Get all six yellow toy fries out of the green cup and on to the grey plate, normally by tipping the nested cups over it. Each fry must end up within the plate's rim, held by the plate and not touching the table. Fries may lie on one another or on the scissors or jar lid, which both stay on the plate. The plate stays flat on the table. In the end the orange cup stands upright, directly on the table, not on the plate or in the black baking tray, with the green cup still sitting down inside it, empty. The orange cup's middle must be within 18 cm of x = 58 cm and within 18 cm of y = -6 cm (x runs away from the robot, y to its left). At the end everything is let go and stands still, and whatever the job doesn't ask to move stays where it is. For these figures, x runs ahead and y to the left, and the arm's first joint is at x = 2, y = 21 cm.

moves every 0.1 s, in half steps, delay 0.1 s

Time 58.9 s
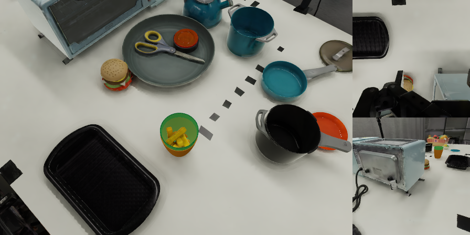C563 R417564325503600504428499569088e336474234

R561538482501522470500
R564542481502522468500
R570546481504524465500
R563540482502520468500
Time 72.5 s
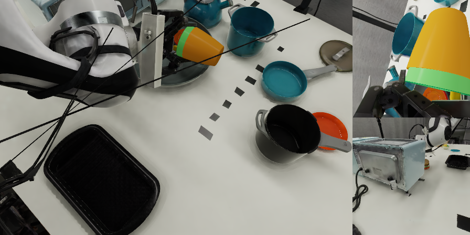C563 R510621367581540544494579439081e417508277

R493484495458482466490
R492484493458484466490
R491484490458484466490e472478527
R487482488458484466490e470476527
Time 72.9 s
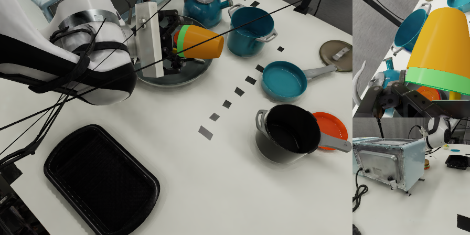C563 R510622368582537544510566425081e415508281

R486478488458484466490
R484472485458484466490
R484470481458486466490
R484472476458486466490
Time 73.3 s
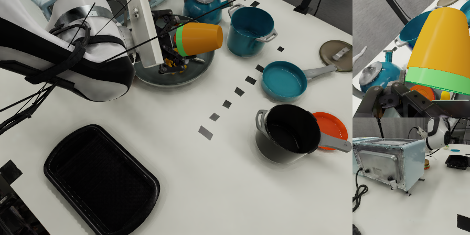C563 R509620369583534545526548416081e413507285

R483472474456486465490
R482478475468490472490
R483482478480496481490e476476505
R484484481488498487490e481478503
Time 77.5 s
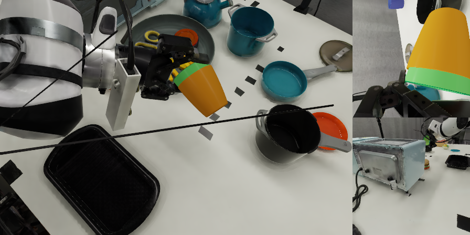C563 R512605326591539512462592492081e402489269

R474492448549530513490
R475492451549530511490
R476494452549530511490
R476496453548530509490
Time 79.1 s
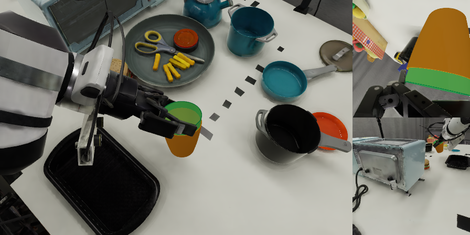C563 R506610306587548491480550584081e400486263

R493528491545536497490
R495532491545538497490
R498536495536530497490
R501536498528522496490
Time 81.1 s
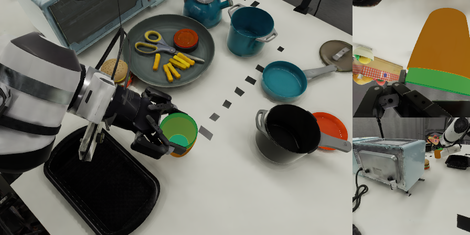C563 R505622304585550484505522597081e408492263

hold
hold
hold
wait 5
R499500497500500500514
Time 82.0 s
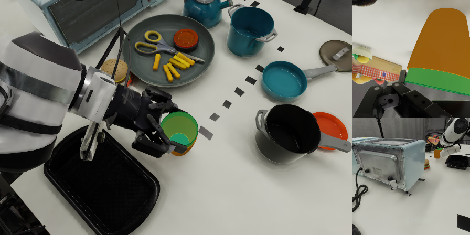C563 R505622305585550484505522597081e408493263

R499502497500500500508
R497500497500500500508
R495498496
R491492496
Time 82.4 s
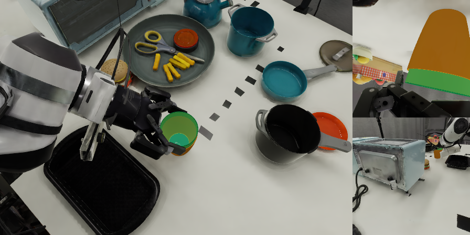C563 R505622304585550484505522597088e408493263

R483488495
R472480495
R459470494
R442448494
R425428493
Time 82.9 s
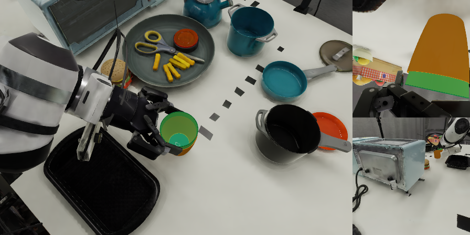C563 R503622305585550485504522597088e405491263

R416398483
R412376473
R421356455
R432344440
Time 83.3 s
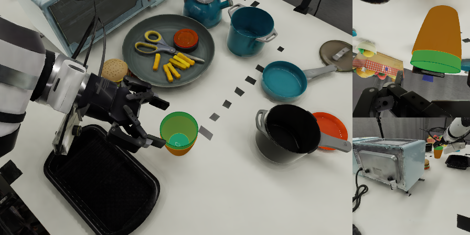C563 R494609305586549486504521598088e393483263

R450380443
R460424454494500504500
R468466468494500504500
R475492477495500507500
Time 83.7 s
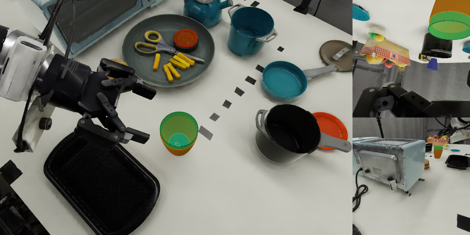C563 R490594300587547486505520598088e377475262

R481500484494502509500
R484500485495502507500
R489494489496500505500
R491492494
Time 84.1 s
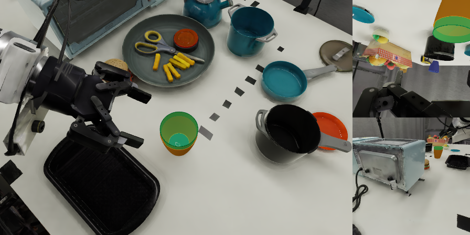C563 R489595298585550485505522597088e375474262

R494492498
R496494500
hold
hold
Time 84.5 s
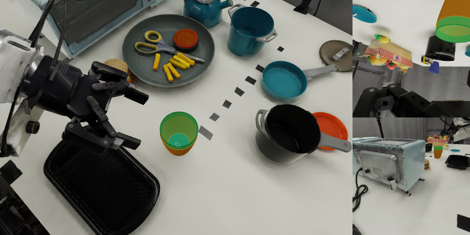C563 R488594297585550485504523597088e373474262

hold
R502502501
R502502501
hold
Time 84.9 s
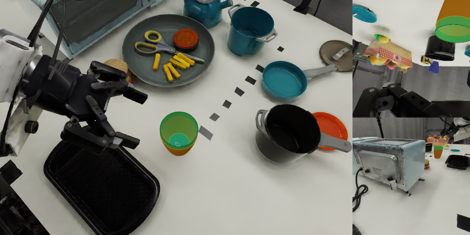C563 R488594297585550485504523597088e373474262

hold
hold
hold
hold
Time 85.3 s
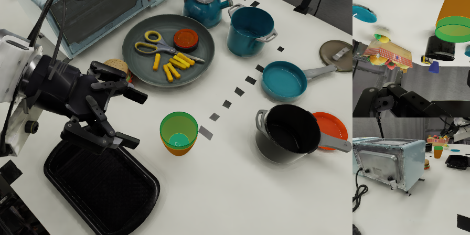C563 R488594297585550485504523597088e373474262

hold
hold
hold
hold
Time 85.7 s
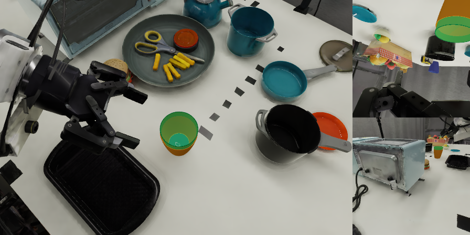C563 R488594297585550485504523597088e373474262

done
